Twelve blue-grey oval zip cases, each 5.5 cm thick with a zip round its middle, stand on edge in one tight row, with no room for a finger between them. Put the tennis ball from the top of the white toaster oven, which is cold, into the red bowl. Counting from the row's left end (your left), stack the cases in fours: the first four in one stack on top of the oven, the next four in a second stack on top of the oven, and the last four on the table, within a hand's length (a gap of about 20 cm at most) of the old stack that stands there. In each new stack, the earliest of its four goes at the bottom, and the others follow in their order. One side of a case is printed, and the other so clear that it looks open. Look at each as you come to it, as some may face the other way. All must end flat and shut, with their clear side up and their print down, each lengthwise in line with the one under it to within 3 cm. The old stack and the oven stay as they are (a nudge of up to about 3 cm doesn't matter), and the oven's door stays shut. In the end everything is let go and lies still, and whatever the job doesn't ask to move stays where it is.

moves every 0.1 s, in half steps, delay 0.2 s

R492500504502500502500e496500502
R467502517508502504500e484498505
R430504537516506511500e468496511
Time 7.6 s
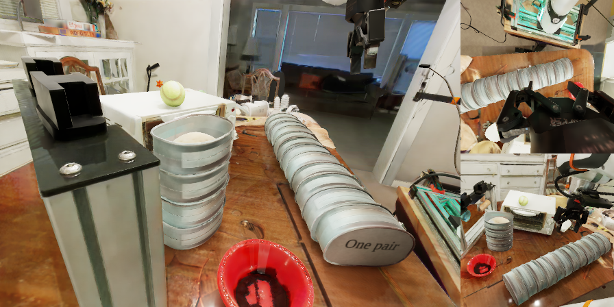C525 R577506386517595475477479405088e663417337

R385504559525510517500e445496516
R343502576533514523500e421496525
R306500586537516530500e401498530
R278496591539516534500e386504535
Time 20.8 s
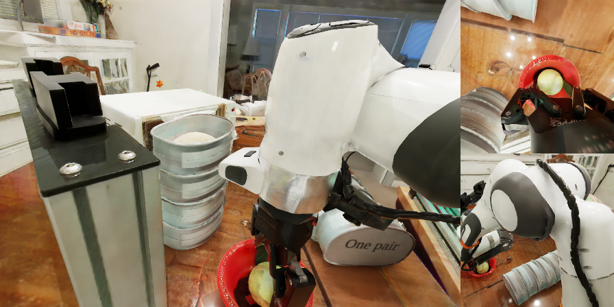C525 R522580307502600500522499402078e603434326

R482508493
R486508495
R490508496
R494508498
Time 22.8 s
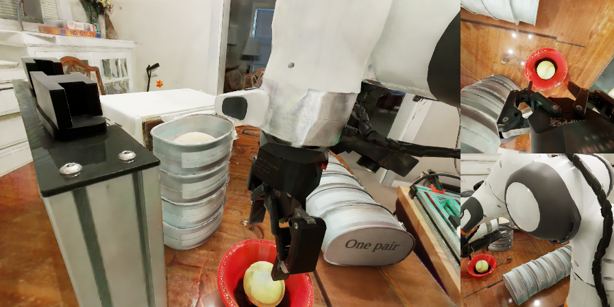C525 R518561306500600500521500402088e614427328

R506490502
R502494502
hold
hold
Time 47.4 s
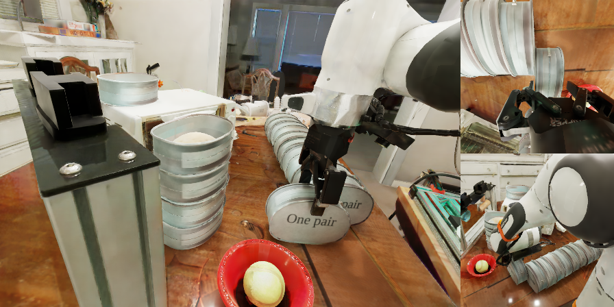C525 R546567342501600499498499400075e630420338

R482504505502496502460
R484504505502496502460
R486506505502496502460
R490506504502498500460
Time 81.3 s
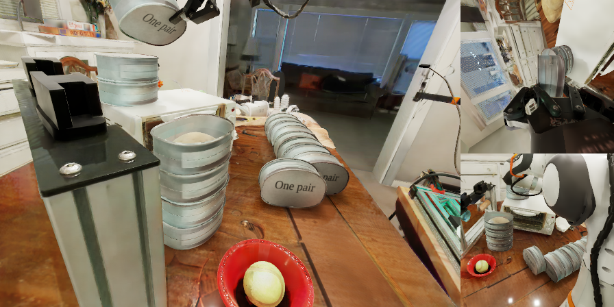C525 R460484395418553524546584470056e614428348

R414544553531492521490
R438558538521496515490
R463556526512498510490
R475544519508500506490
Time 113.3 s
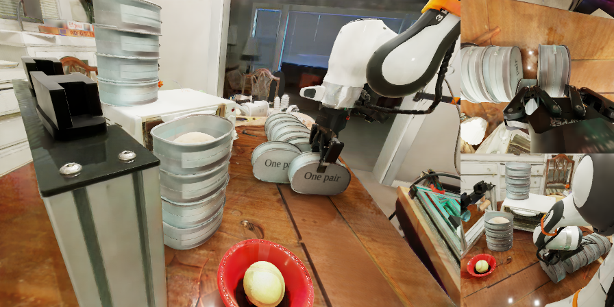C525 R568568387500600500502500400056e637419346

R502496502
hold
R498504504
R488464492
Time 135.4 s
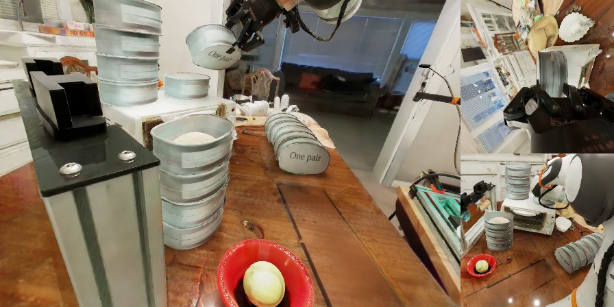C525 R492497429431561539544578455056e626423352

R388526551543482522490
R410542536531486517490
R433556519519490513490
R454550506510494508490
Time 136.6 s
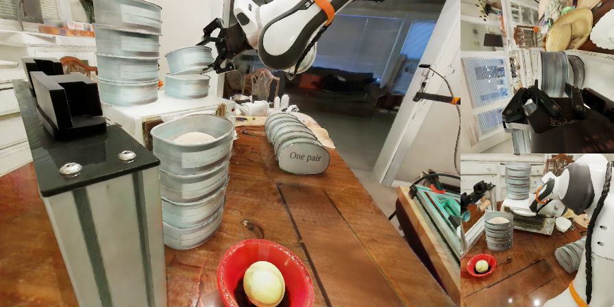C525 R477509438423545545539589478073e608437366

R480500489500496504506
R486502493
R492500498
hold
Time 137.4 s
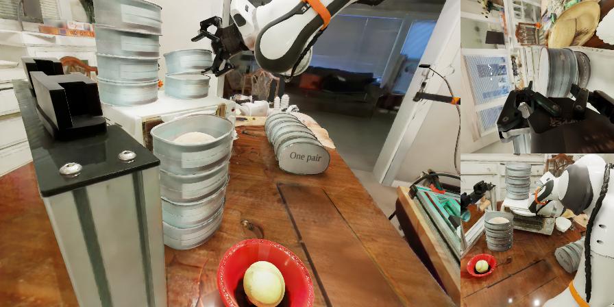C525 R474509437421543544537590479088e607438367

R490506504498500496500
R480512509498500494500
R492512502498500494500
R508512494498500494500
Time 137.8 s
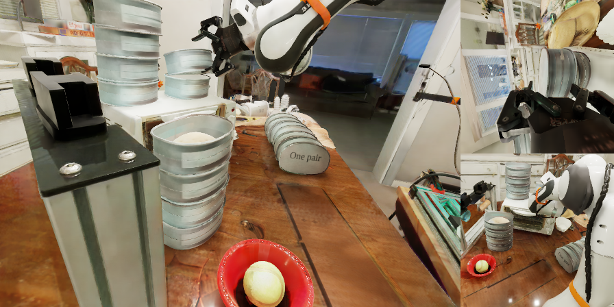C525 R474509438421543544537590479088e607438367

R537510477
R557508466
R562506464
R578468457
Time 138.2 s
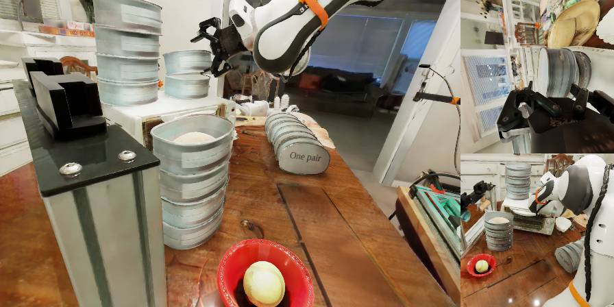C525 R474510437421543543538590479088e608438367

R590430452
R580432459
R565452467
R551484476498500492500
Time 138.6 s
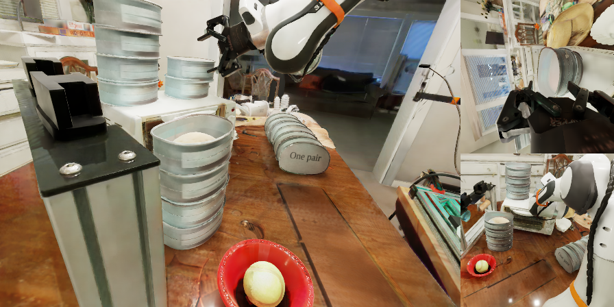C525 R481504433420542544537591479088e612434364

R537508481496500492500
R526514489496500492500
R522512491496500492500
R518506493496500494500
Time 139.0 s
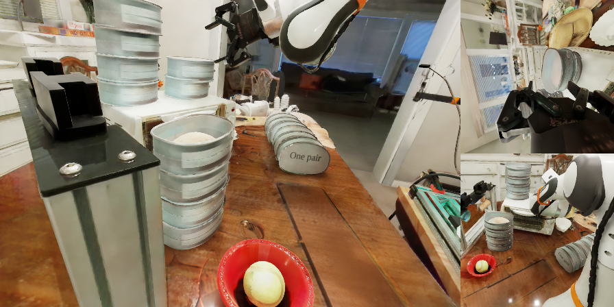C525 R485501431421542544537591479088e617429361

R514498495
R508494496
R504496498
hold
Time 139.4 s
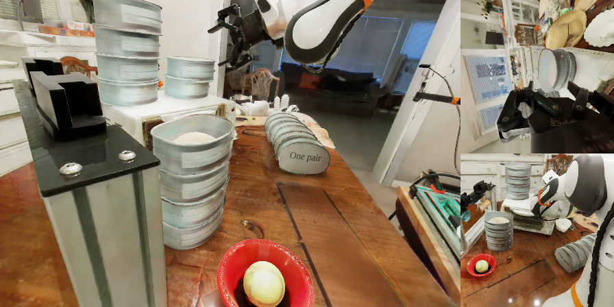C525 R487502430422545543539589478088e618428360

R496502500
R496504502
R496502502
R496502504
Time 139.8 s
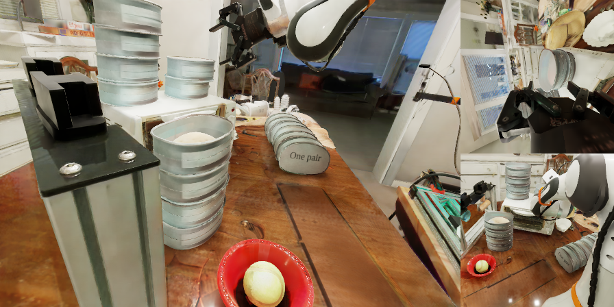C525 R488502430422546543540589478088e619428360

R496502504
R496502504
R496502502
R494502502
R494502502
R494500502
R494498502
R494496502
R494496502
R496496502
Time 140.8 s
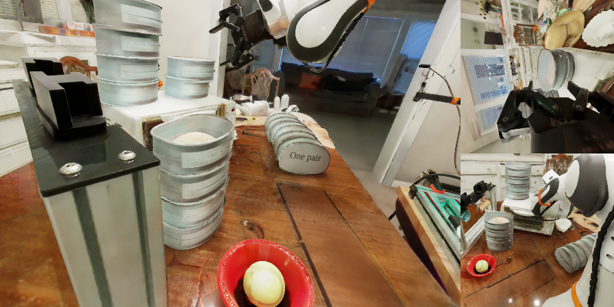C525 R488502430422546543540589478088e619428360

hold
hold
hold
hold
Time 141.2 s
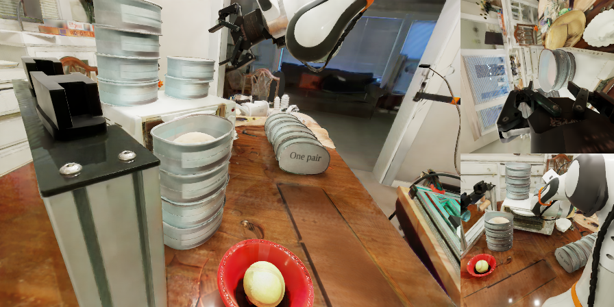C525 R487502430422545543540589478088e619428360

hold
R506506502498502498500e500498498
R524522509490506494500e508494494
R551548518479514485500e520488489
R591578528465522475500e535478481
R637602532453532466500e551470472
R683614528444542460500e570460459
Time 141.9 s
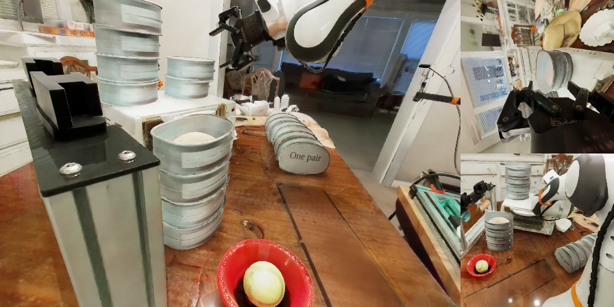C525 R490507432426552542542585470088e620427360

R722618513436552455500e582454447
R753618488432562453500e593452436
R697576476449548468500e576460443
R710572459451552466500e581462439
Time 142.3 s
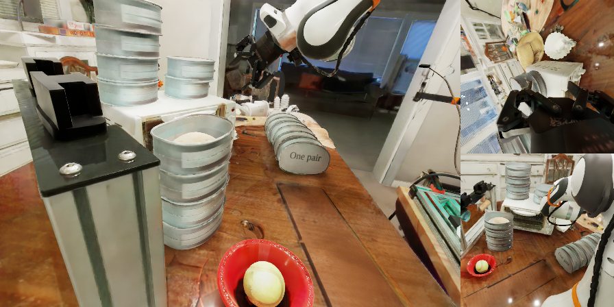C525 R514527438448577537547562437088e626425358

R727576439447556464500e583466437
R755584422440566459500e587468434
R699554436457550470500e572474443
R691542424459550470500e570478443
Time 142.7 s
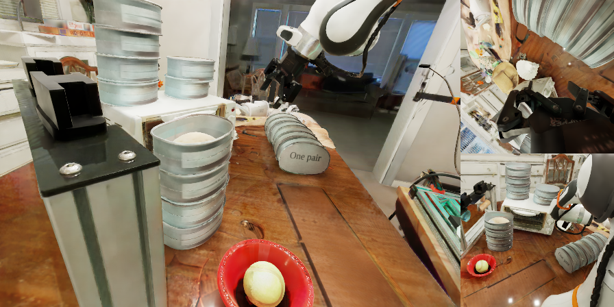C525 R543540434472593525535534413088e634421353

R680534409461550472500e568482441
R680534401459550470500e566484443
R660524408467544475500e562486447
R619510427477532481500e552490454
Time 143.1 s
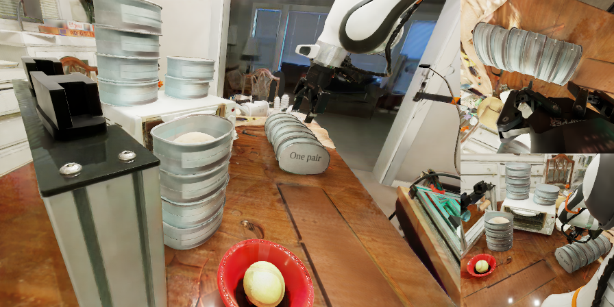C525 R568548425491599509515511402088e641418348

R576500447486520489500e540492464
R546494464492510494500
R531492473496504496500
R525492479
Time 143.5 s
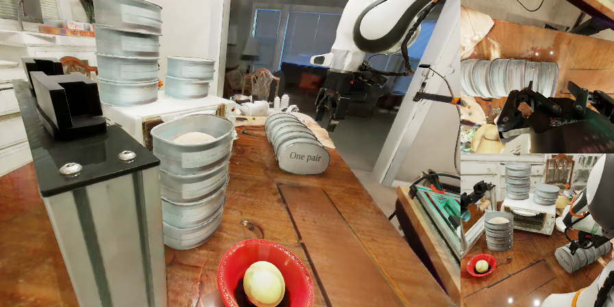C525 R580550418499600501503501400088e645417345

R525494481
R523494479
R521492483
R514492489
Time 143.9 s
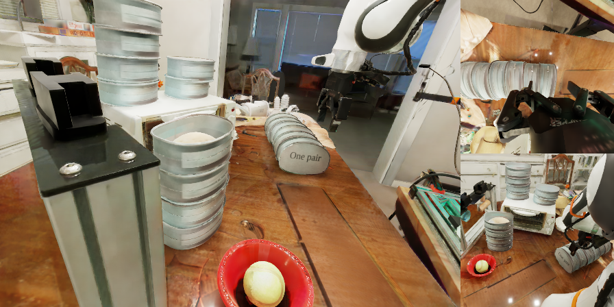C525 R581550417500600500502500400088e646417344

R508494492
R502498496
hold
R496504502
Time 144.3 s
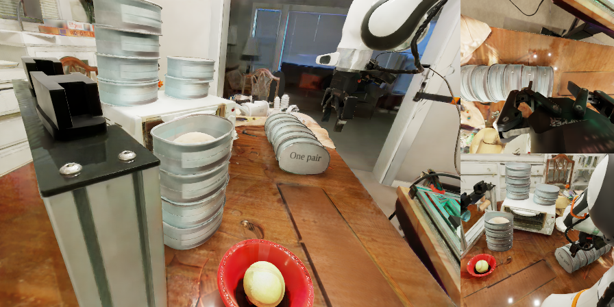C525 R583549416500600500502500400088e648417342

R494504502
R494504502
R494504502
R496504504
R496504504
R498504506
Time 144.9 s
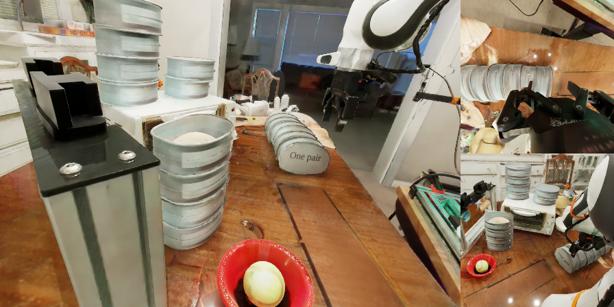C525 R583549415500600500502500400088e648417341

R496504506
R496502506
R496500506
R496498504
R496498504
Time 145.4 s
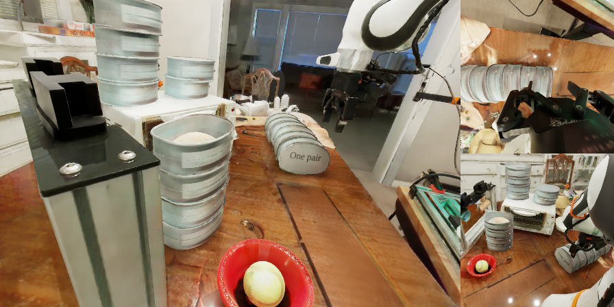C525 R583550415501600500502500400088e648417342

hold
hold
hold
hold
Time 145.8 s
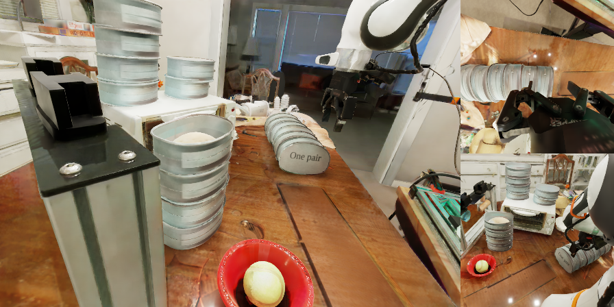C525 R583549416501600500502500400088e647417343

hold
R518526501500502502500
R536550503
R542558504500504502500
R552572502
R556578504500502502500
R552568504
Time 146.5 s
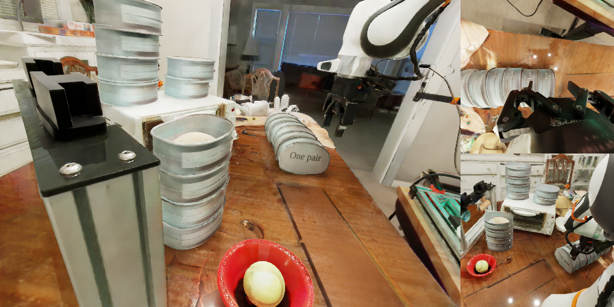C525 R587556416501600499499499400088e646417345

R538576504
R522582501
R510574500
R506564498
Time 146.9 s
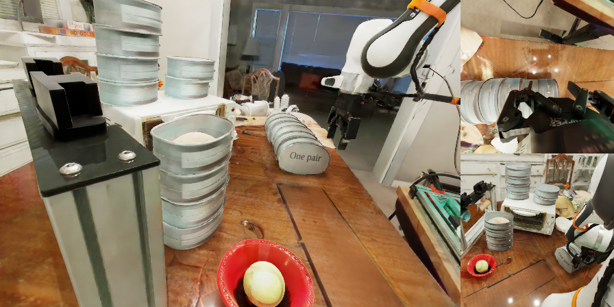C525 R592566417501600500498500400088e642419351

R474542499
R442522500
R424506501
R406500500
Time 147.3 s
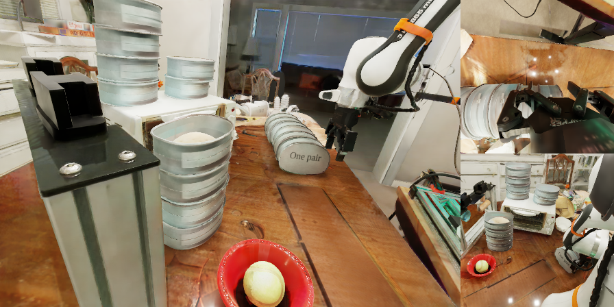C525 R592574417502600500499500400088e636421357

R400502498
R410504496
R408504496
R406506496496504500500
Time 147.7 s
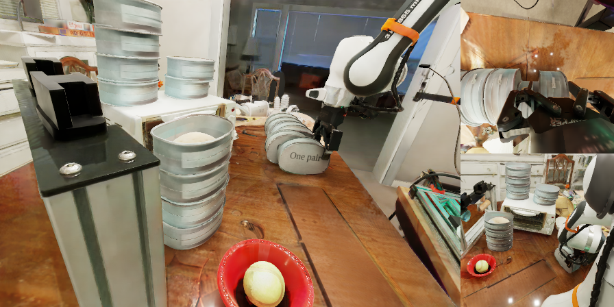C525 R578574418500600502500502400088e631423359

R416504497494504498500
R448478492494504498500
R482452491496504498500
R506450492
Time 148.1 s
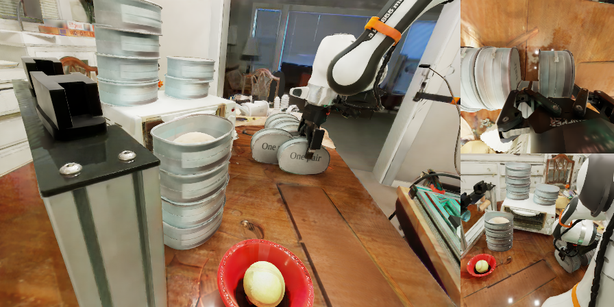C525 R566574418499600501499501400088e627425360

R518456491
R520466489498502498460
R523478487498502498460
R523486487498502498460
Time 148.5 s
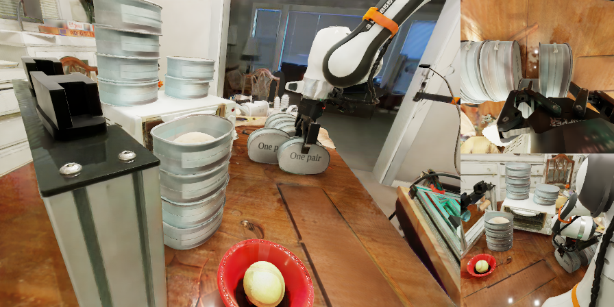C525 R565569418499600501499501400085e627424359

R522488489498502498460
R520488489498500498460
R520488489498500498460
R518488491498500500460
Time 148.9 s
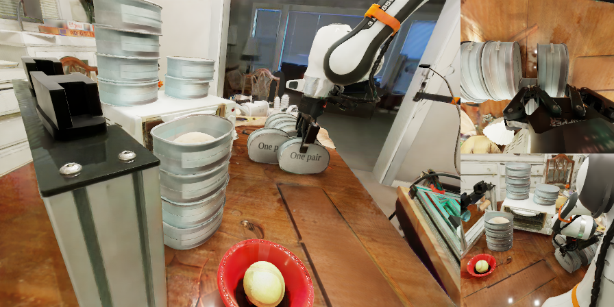C525 R565569418500600500499500400056e628424358

R512490492498500500460
R504492494
R498496496
R494500496
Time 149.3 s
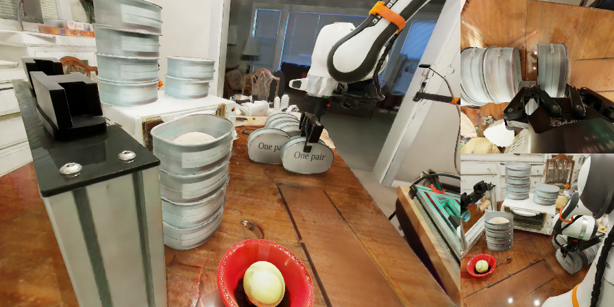C525 R568567417501600500498500400056e630423357

R494504498
R488462498
R482420497
R466380501
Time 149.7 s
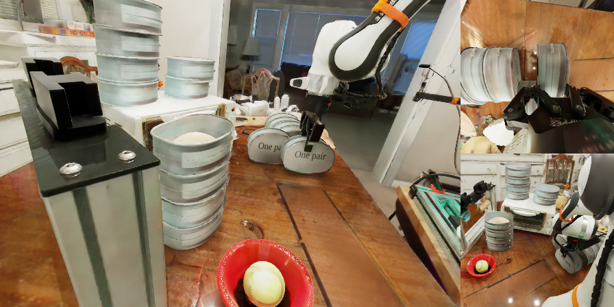C525 R568566416501600499498499400056e632422355

R450356506
R458390506
R470434505
R484480501
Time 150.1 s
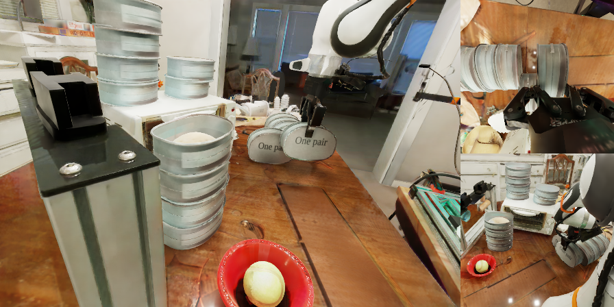C525 R563549416500600499500499400056e637420351

R490504502
R490510502
R488510504
R488508504
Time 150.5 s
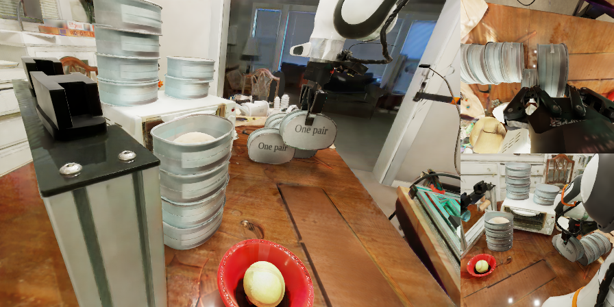C525 R563545416500600500500500400056e639419348

R488506506
R490502506
R494500508
R498498506
